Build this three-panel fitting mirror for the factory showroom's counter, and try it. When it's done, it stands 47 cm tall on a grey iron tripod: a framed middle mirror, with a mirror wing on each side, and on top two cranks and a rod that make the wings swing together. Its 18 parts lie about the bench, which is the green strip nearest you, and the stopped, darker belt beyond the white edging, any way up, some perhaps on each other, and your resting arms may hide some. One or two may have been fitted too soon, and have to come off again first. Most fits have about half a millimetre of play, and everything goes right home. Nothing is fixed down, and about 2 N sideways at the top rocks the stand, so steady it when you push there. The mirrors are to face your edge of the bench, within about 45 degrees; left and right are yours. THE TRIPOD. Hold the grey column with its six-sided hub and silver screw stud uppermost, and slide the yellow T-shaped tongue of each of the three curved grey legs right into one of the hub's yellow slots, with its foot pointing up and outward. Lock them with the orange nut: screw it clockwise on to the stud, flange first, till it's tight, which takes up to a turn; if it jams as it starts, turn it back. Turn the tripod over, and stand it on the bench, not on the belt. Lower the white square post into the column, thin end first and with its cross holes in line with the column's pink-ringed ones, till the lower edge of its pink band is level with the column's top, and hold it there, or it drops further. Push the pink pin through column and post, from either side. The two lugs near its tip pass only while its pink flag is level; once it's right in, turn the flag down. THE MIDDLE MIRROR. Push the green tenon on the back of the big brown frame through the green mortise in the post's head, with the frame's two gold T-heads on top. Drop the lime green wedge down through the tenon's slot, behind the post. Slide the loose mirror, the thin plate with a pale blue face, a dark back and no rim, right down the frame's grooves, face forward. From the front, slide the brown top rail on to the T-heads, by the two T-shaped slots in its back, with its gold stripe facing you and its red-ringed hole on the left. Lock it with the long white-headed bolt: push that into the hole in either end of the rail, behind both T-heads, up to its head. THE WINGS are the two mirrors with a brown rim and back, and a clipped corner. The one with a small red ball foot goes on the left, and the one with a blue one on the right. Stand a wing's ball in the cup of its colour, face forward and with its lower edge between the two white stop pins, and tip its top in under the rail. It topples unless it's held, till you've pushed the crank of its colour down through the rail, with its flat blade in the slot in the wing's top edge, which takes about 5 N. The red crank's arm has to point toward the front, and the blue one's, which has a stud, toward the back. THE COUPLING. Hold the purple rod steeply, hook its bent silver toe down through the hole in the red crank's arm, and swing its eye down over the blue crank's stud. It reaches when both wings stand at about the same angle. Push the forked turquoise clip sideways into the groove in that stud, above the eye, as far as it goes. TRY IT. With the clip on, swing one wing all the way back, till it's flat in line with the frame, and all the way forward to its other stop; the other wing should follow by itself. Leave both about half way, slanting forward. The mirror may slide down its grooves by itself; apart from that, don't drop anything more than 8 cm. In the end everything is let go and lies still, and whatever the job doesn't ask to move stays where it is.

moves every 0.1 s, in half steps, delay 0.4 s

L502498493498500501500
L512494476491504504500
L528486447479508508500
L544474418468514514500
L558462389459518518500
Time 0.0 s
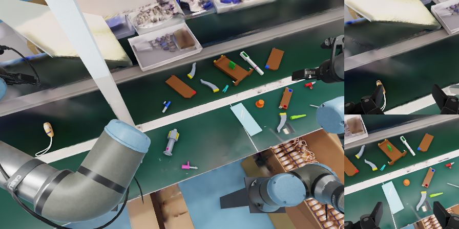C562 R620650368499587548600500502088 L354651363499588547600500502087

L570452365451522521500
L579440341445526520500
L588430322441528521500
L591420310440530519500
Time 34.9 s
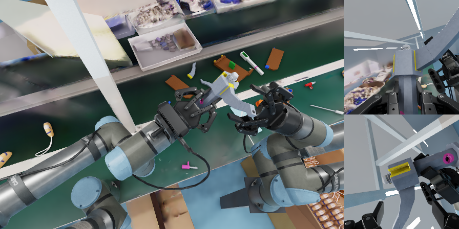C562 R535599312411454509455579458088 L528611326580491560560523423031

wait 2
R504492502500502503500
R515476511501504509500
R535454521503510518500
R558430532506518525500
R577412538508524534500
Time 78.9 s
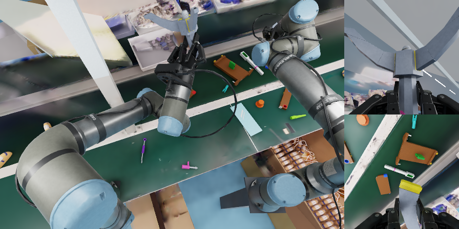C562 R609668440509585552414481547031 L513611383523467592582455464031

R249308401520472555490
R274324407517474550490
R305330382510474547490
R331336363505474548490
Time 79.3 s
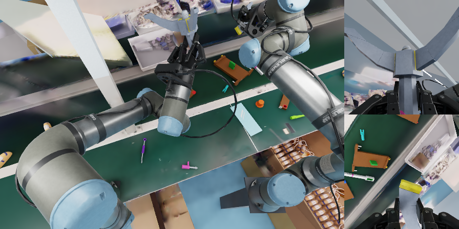C562 R569642437484575564417455533031 L513611383523467592582455464031

R348352376506476542490
R403390397501480532490
R443432432500488520490
R449442440500488517490
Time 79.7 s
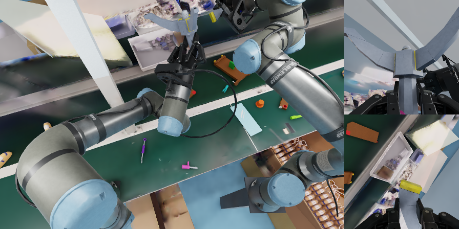C562 R526607415448557564434426513031 L513611383523467592582455464031

R488484484
R501498502
hold
hold
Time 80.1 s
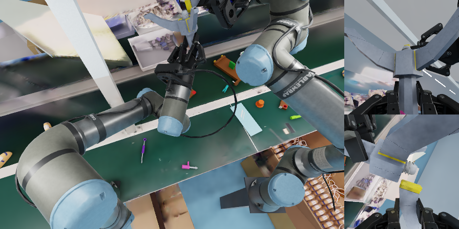C562 R512591399434547558446416507031 L513611383523467592582455464031

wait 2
R502504499
R503508498498502501490
R502512496
R504510495
R502508496
R505508496
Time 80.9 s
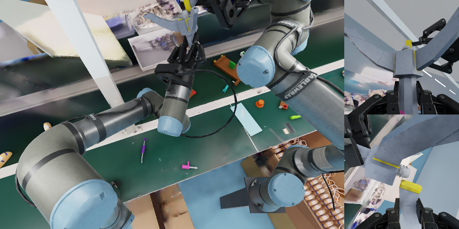C562 R512591399434547558446416507031 L513611383523467592582455464031

R503504498
R503504498
R503502498
R502504496
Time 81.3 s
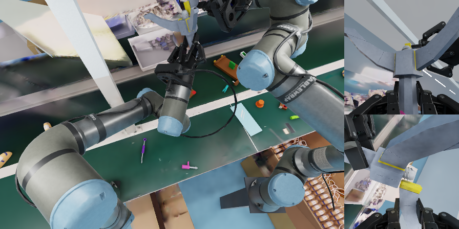C562 R512593399434547558446416507031 L513611383523467592582455464031

R502506496
R503504498
R503504498
R503504498
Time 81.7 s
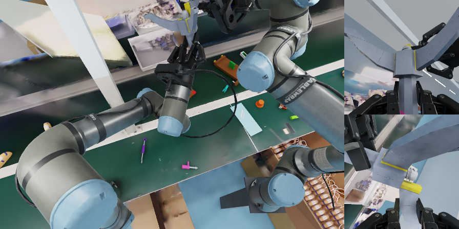C562 R513594398434547558446416508031 L513611383523467592582455464031

R503504498
R503504498
R503504498
R502506496
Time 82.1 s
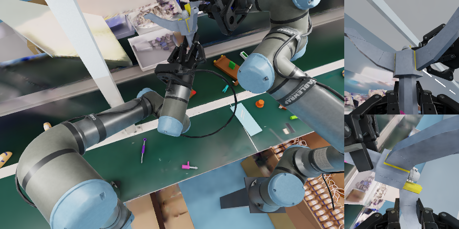C562 R513595398434547558446416507031 L513611383523467592582455464031

R502506496
R503506498
hold
hold
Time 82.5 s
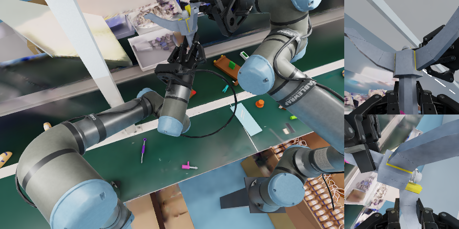C562 R513595398434547558446416507031 L513611383523467592582455464031

hold
hold
hold
R502502499
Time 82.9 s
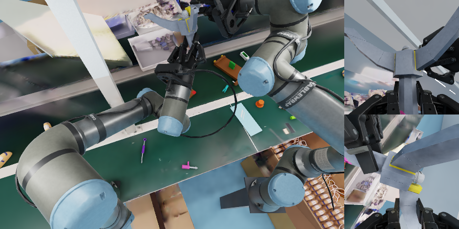C562 R513596397434547558446416507031 L513611383523467592582455464031

R502504499
R502506496
R502508496
R502510496
R502508496
R502508496
R503506498
R502506499
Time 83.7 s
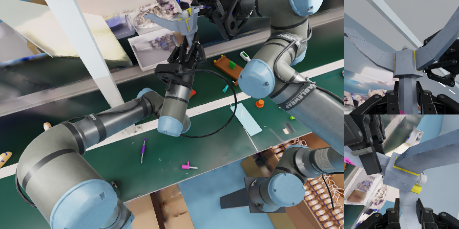C562 R514597397434547558446416507031 L513611383523467592582455464031

R502506499
R500506497
R500506497
R500504497
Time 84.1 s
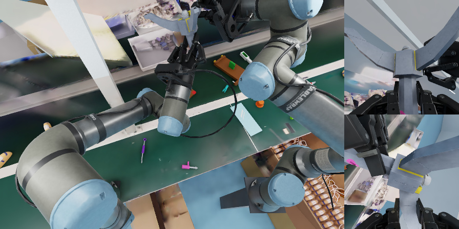C562 R514599396434547558446416507031 L513611383523467592582455464031

R502504499
R502504499
R502506499
R500506497
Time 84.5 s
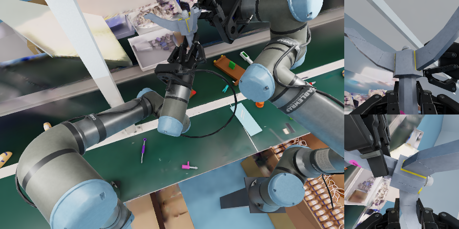C562 R515600396434547558446416507031 L513611383523467592582455464031

R502506496
R502506496
R502504499
hold
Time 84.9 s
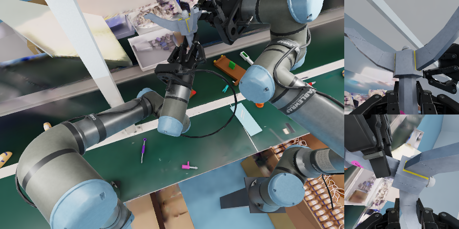C562 R515601396434547558447416507031 L513611383523467592582455464031

hold
hold
hold
R498500501500500500514
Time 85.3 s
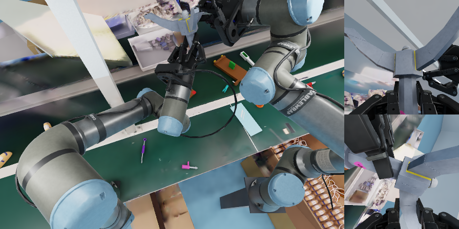C562 R515601395434547559447416507031 L513611383523467592582455464031

R498500501500500500514
R500500500500500500514
R500500500500500500509
hold
hold
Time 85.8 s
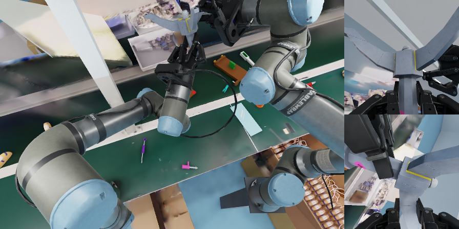C562 R515601395434547559447416507035 L512611383522467592582455464032

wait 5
R502500496
R504498495
R507496492
R505496494
R507494492
R505496494
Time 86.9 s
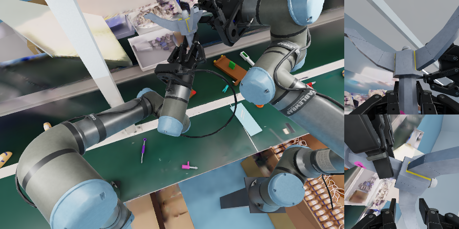C562 R516601395434547559447416507044 L513611383523467592582455464031

R505496494
R504498495
R504498495
R505498496
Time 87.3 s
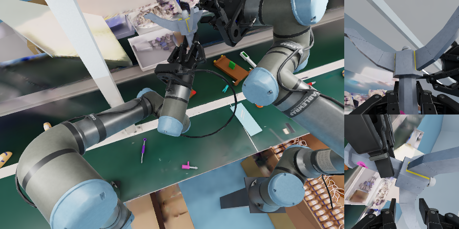C562 R517600394434547559447416507044 L513611383523467592582455464031

R505498496
R505498496
R504498495
R502498496
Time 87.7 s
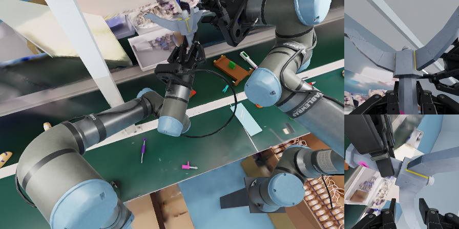C562 R518600393434547559447416507044 L513611383523467592582455464031

R502500496500498500540
R502498496500498500540
R504498495500500500540
R504496495500500500530
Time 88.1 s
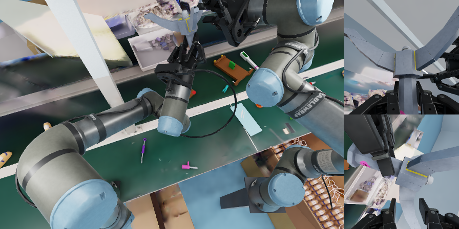C562 R518599393434547559447416507044 L513611383523467592582455464031

R503496498500500500517
hold
hold
hold
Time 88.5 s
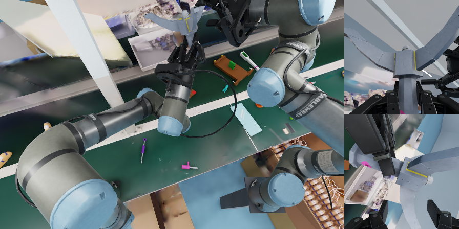C562 R519599392434547559447416507084 L513611383523467592582455464031

hold
R533518518497502500500
R599550547493508498500
R627564559490510497500
